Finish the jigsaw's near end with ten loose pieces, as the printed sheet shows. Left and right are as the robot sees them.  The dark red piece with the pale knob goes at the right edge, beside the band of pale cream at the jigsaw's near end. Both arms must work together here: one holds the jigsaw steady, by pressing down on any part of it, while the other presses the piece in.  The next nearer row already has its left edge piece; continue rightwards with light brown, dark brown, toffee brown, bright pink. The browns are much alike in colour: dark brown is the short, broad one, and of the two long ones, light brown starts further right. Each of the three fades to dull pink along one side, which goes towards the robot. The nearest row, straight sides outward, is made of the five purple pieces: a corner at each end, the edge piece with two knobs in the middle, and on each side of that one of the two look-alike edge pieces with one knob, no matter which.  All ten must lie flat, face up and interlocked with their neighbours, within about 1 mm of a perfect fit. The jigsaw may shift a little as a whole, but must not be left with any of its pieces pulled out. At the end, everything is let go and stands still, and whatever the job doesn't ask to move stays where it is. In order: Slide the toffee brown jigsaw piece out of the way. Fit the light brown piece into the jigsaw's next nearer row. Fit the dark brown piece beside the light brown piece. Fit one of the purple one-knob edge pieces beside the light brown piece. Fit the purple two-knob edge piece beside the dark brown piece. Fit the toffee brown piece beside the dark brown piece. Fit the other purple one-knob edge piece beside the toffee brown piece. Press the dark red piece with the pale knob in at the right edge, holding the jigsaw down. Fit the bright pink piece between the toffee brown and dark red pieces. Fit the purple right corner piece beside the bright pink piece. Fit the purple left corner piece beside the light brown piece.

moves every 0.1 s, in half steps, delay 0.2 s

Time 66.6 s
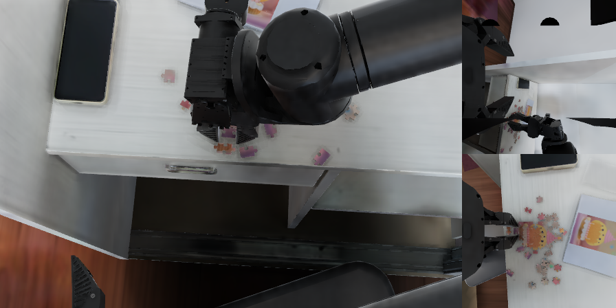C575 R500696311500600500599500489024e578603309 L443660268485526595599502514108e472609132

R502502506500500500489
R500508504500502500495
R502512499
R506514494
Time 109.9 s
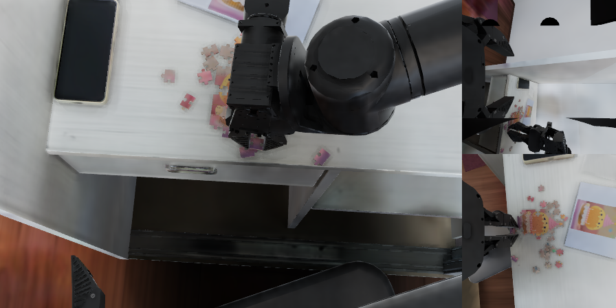C575 R510694308499600500599501487019e588600309 L443660268485526595599502514108e472609132

R501508509
R503508508499498498500
R503510508
R501510509
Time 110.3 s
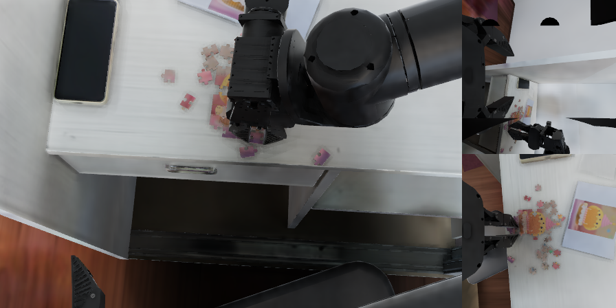C575 R510695310500600500599500488019e588600309 L443660268485526595599502514108e472609132

R500508504
R501506502
R502504499
hold
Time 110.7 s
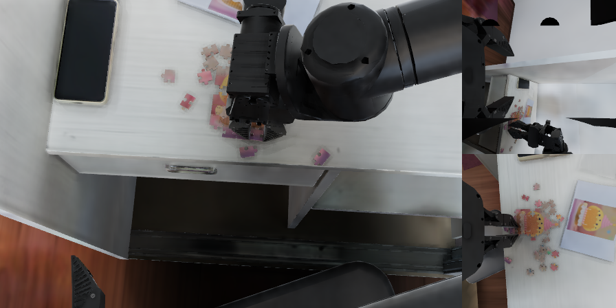C575 R510697312500600500599500488019e588601309 L443660268485526595599502514108e472609132

hold
hold
hold
hold
hold
hold
hold
hold
hold
hold
hold
R501500502
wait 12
R500500500502500499514
R500500500502500499505
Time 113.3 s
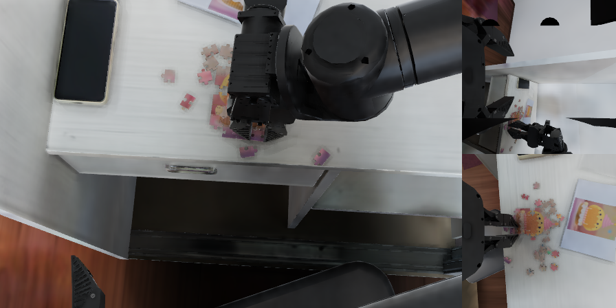C575 R511697312500600500599500488020e588601309 L443660268485526595599502514108e472609132

hold
hold
hold
hold
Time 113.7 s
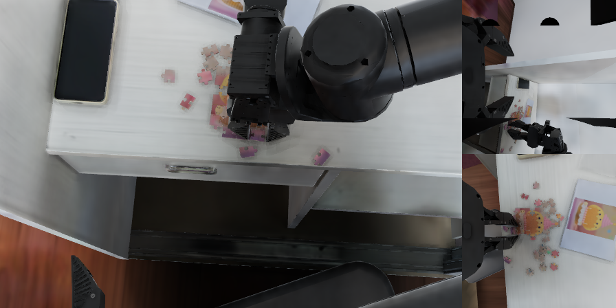C575 R510697312500600500599500488024e588601309 L443660268485526595599502514108e472609132

R500496500
R500494500
R500494496501500502485
R501498490498500501485
R500504493498500501489
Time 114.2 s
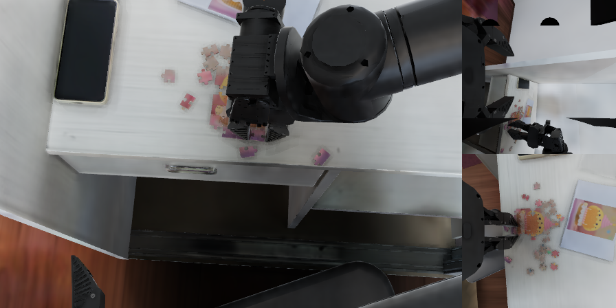C575 R510696311500600500599500488021e588601309 L443660268485526595599502514108e472609132

R499510498
R502514499
R506516494
R506512494
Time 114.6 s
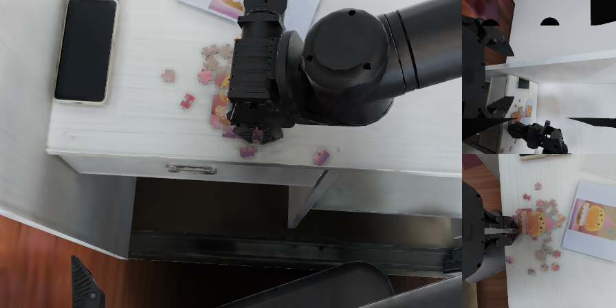C575 R510697311499600500599501488010e588601308 L443660268485526595599502514108e472609132

R506510494
R506508494
R505506497
R503502498
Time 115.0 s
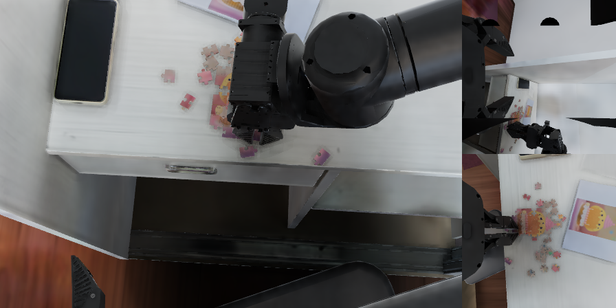C575 R510697310499600500599501488010e588601309 L443660268485526595599502514108e472609132

R503502498
R503502498
R503502498
R503502498
R503502498
R503502498
R503502498
R503502498
R503502498
R503502498
R503502498
R503502498
R503502498
R495492508
R487482518
R487460518502484499511
R489442512503466501511
R492460510502440503509
R496482509502418503500
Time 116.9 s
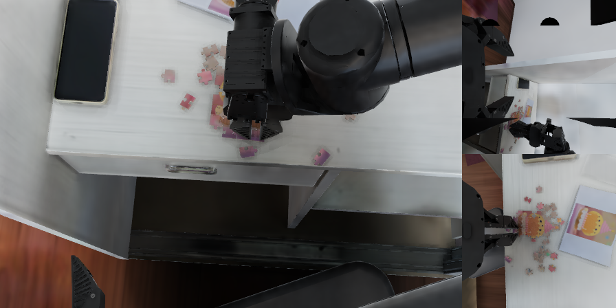C575 R509692311501600499600499501017e586597310 L443660268485526595599502514108e472609132

R503496512503414501500
R499494513502414499500
R498494511502412499500
R498494511503412501500
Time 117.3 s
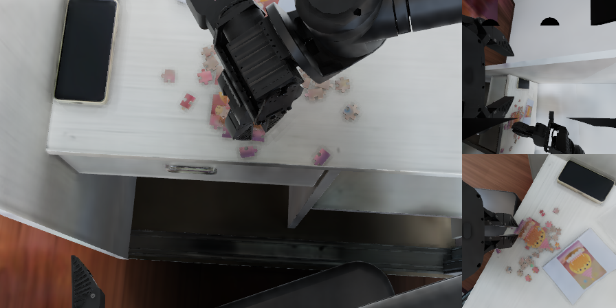C575 R509690312500600498574501567021e582589312 L443660268485526595599502514108e472609132

R499494510503412501500
R495494508503412501500
R492492505503414501500e477496501
R491492501501412502500e488486500
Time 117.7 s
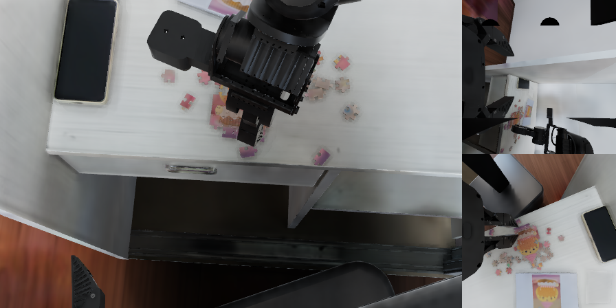C575 R510690313501600500518500598021e575585313 L443660268485526595599502514108e472609132

R492492495498410501500
R498492497502404499500
R485494507502420499500
R476500515502442499500
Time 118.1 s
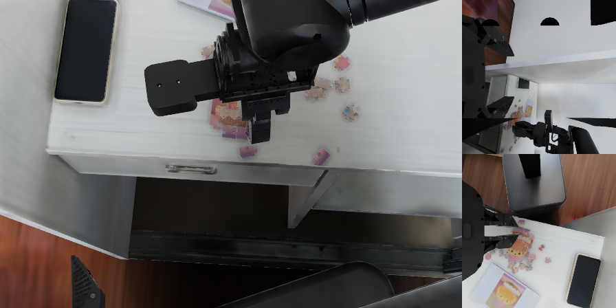C575 R507690313499600499466501594021e572581313 L443660268485526595599502514108e472609132

R457502532504458500500
R444504536502466499500
R456502528502476499500
R464504525503480501500
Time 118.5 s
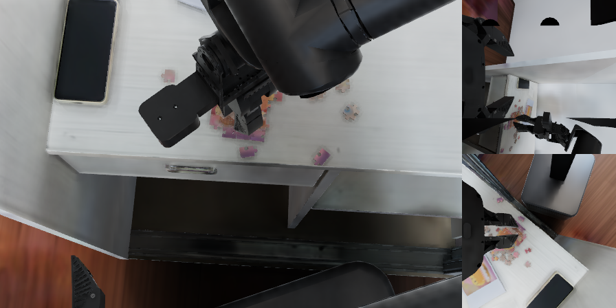C575 R499691317500600499434501575021e567574313 L443660268485526595599502514108e472609132

R462504522500480500500
R465502520500482500500
R470502517503486501500
R480502510502490499500
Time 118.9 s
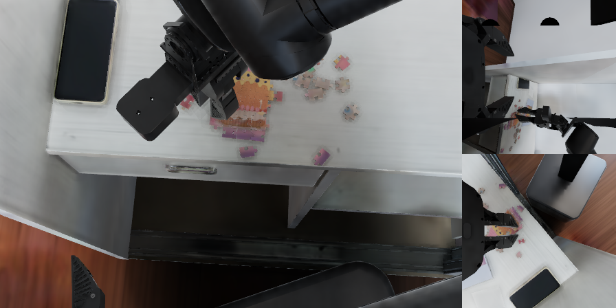C575 R491692322500600500424500565021e560574312 L443660268485526595599502514108e472609132

R483502506500488500500e498518501
R484500508500486500500e504520502
R483502504498488501500
R481500507499488503500
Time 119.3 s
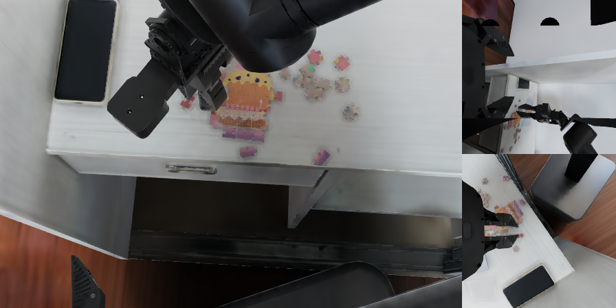C575 R489692323501600500419501558021e558576311 L443660268485526595599502514108e472609132

R483500506501486502500
R487500506500486500500
R492500503500492500500e500512500
R496498505e506512501
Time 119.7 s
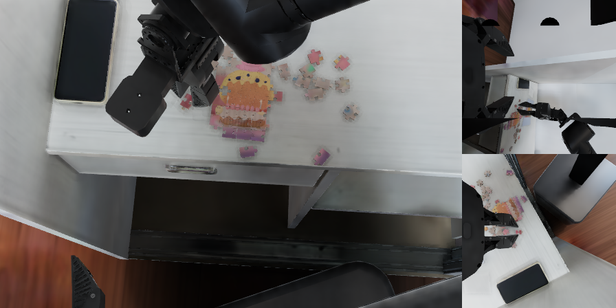C575 R486693324500600500414500550021e558577311 L443660268485526595599502514108e472609132

R496498498
R496498498
hold
R497498499
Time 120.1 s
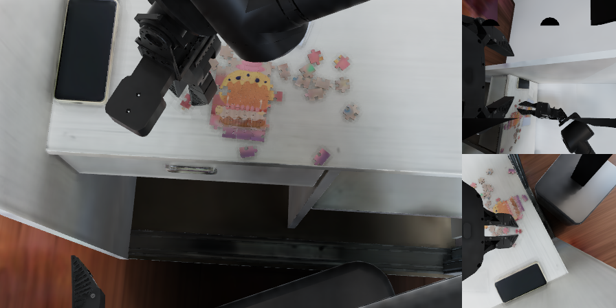C575 R486693325500600500413500550021e558579311 L443660268485526595599502514108e472609132

hold
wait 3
R499512498
R498524497500498500500
R498526497 Le452490492
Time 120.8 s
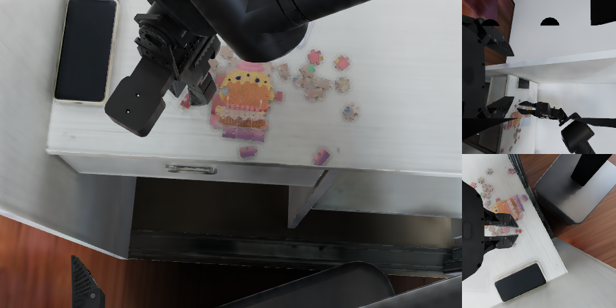C575 R485694325500600500413500550021e558580311 L443660268485526595599502514108e470609132

R501522497 Le435488492
R500516500e504524500 L506504498
R500512500e507526500
R499508498 Le444488498
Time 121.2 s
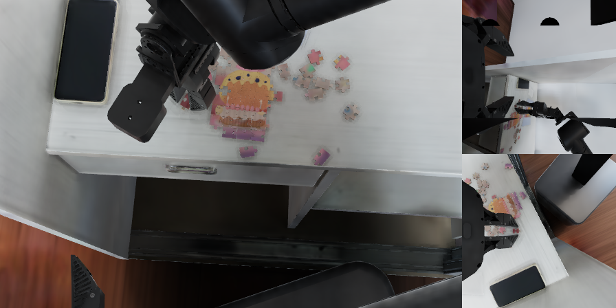C575 R485698325500600500413500549021e557583311 L443659268486526595599502514108e463608131

R499504498 Le432488498
R502504499500500500489 L504502500
R502504499500500500489
R503504498499500498492
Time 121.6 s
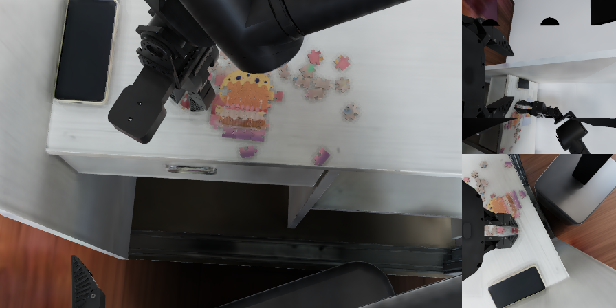C575 R485698325500600500413500549018e558585311 L443660268486526595599502514108e459607131

R503504498
R503504498
R503504498
R503504498500500500507
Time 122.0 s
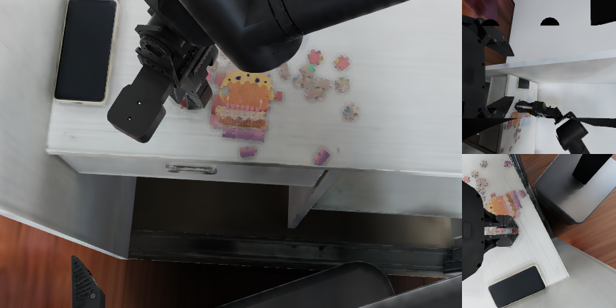C575 R484698325500600500413500549014e558585311 L443660268486526595599502514108e458607131

R503504498
R503492498
R503480498
R513474499500512500500 L524508515497506499460
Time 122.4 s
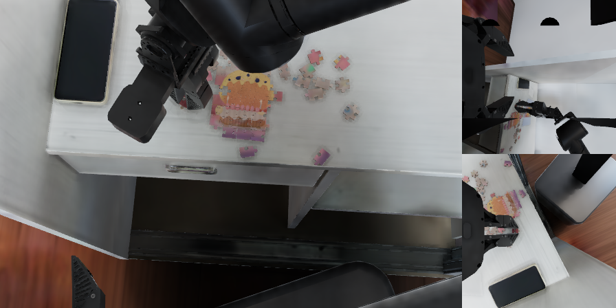C575 R485697324500600500413500549014e559584311 L443660268485526595599502514108e457607131

R522472500500524500500e532498506 L550516530496514500460e468524513
R524476497500524500500e535502506 L560510538498516501460e466532517
R534480490499524503500 L560510538497516499460
R546480487499526503500 L561510539496516500460
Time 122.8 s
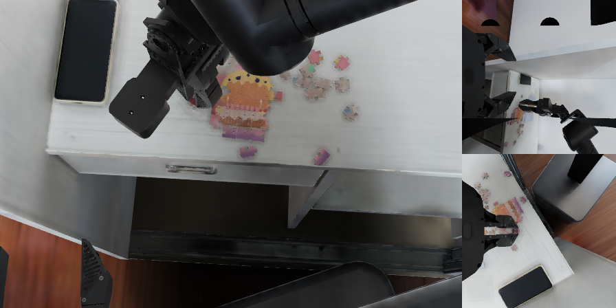C575 R490693324501600500420501560014e564583312 L451663272492529595600503507071e454611133

R551478491500526500500 L561508539497516499460
R553480490500526500500 L561508539497516499460
R559486488501526502500 L561512539497518499466
R559490488501526502500 L558508539497516499479
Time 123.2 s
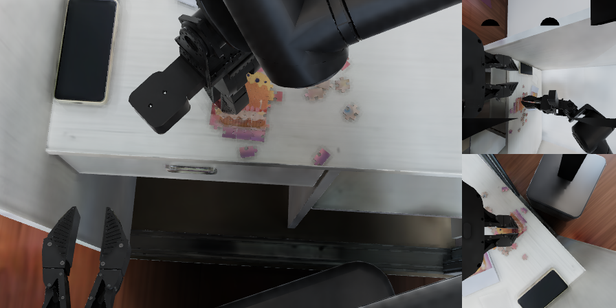C575 R503690321501600500435501576014e575583313 L464667280505534594600502494014e449620139

R556494488498526501500 L551516543497516502494
R552496488498526501500e547504496 L549518551498516501500
R550498489501526502500e543504494 L542520554497514499500
R541496493501524502500 L542522551497514499500
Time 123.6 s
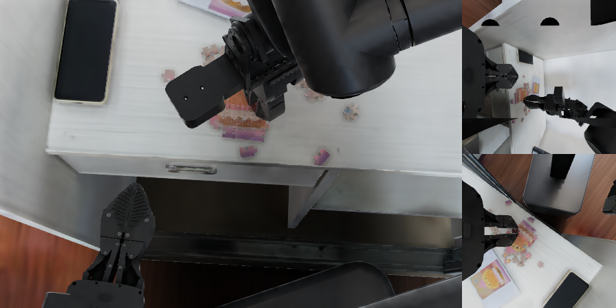C575 R515690319501600500452501588014e584585312 L475672289515537592599502483000e447630147

R532496494498526501500 L543520553497514499500
R523496495498526501500 L542522551497514499500
R510498496501538502500 L542520554498514501500
R499498498501550502500 L542524554497514502500
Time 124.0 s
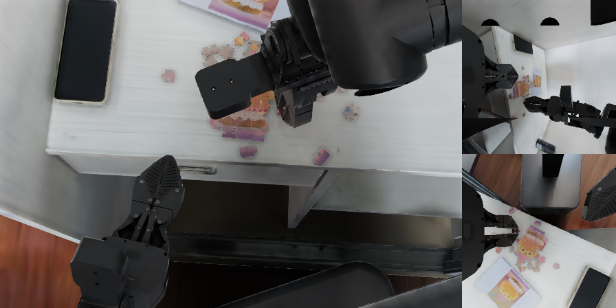C575 R522690318501600500471500596014e589590311 L484677299524540588596501473000e446640159

R491500496498548504500e486548493 L538520549497512499500
R488500496496530505500e488508500 L523510533500508500500
R494502509500520500500 L519510526498506501500
R495506508502516499500 L521512525497506499500
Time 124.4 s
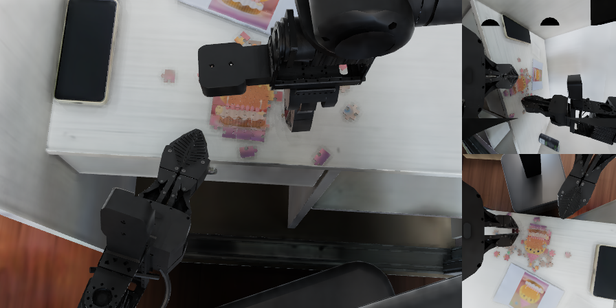C575 R523690316500600499496501600014e589597309 L490681306530541586594501466000e446647168

R496512500498512501500e495490503 L521508525500506500500
R496510500499510503500e497476507 L516508521500506500500
R502504511503508501500 L514506517
R501502509502506499500 L510504515498504501500
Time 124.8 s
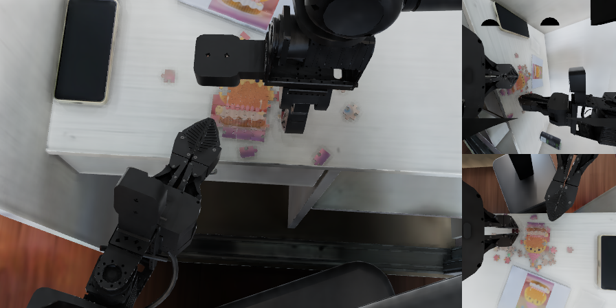C575 R522692316500600499506501600014e588597310 L494684311534543584593500462000e446650175

R497502507500506500500 L510504512
R497504502500506500500e493474507 L509502513500504500500
R497504502501506502500e494468509 L511504510
R500500512504506500500 L508504512
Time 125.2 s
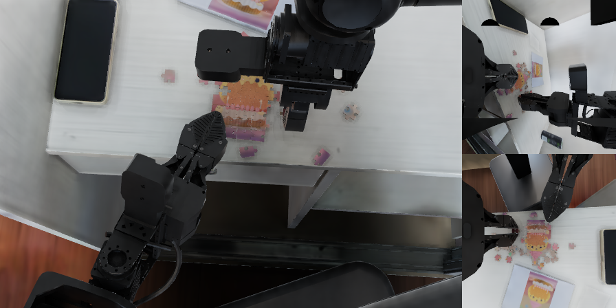C575 R522693316500600498510502599014e588595310 L495685313536543583592500460000e446651178

R500498507 L506500506
R498498504 L502498503
R495498503
R495498503
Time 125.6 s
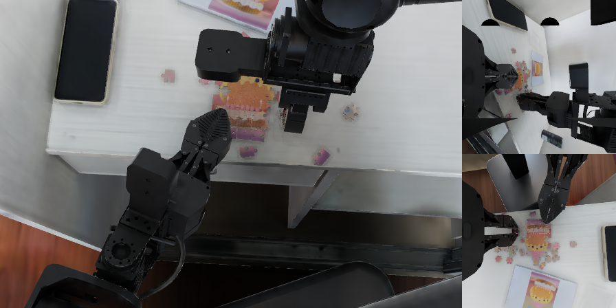C575 R522694317500600500512500599014e587592311 L496685314536544582591500460000e447651179

R498498504
hold
hold
hold
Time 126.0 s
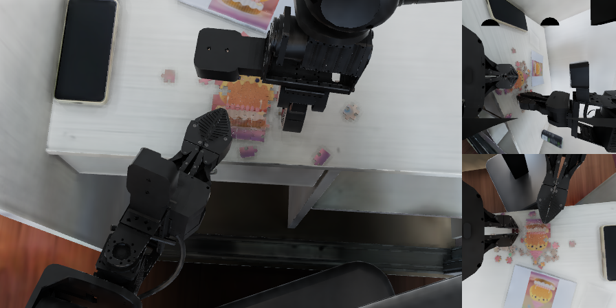C575 R522693318500600500513500599014e586593311 L497686315536543583592500460000e448652181

hold
R489506502 L511514524
R479512501 L518528543
R480512498 L518526539
R488512496e480488506 L513524532
R492510498e484482505 L512520530e498506537
R495506503 L512518526e491504534
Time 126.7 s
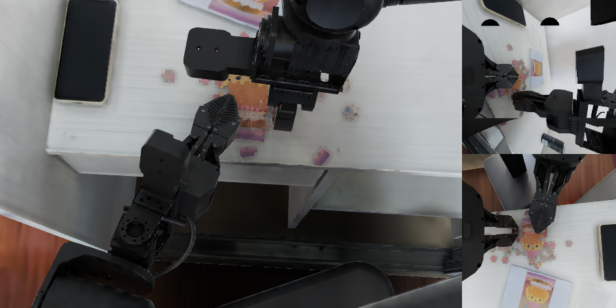C575 R518695317499600500513500599014e584593311 L500690321536543583592500460000e449654187

R494504502 L507514519
R494504499 L505512511
R496504498 L500508504
R496506498 L499508498
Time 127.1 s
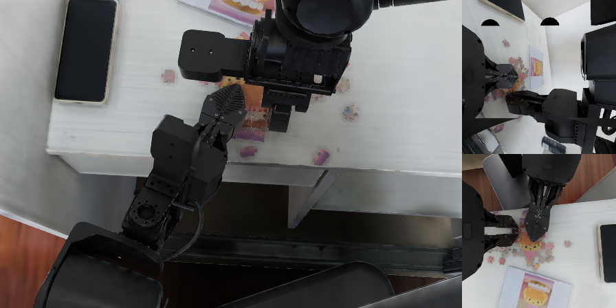C575 R517696318500600500513500599014e581591312 L502693326536543582591500459000e449655192

R498506497e492490503 L498510497e483498504
R501504497e494486502 L498510497e482496505
L497510495
L500508496
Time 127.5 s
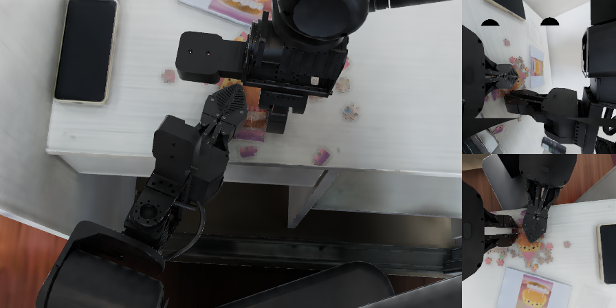C575 R517697318500600500513500599014e581590312 L502694325536543583591500460000e448655192

R498500497 L497512495
R498500497 L496512493
L496514493
L496516493
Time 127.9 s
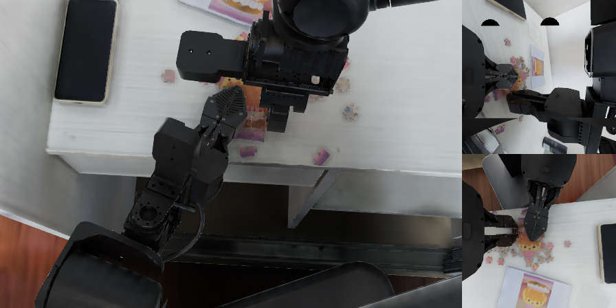C575 R517697318500600500513500599014e580589312 L502694325537542583591500459000e447654192

L496514493e487498501
L496514493e488498503
L497514495
L497514495
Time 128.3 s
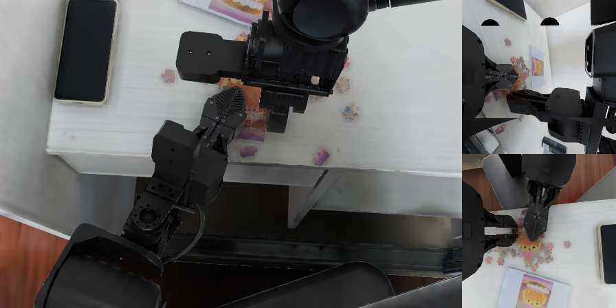C575 R517697318500600500512500599014e580589312 L502694325537542583591500460000e446654192

L497514495
L497514495
L497512495
L497512495
L497512495
L497512495
L497512495
L497512495
L497512495
R502500499 L497512495
L497512495
L497512495
L497512495
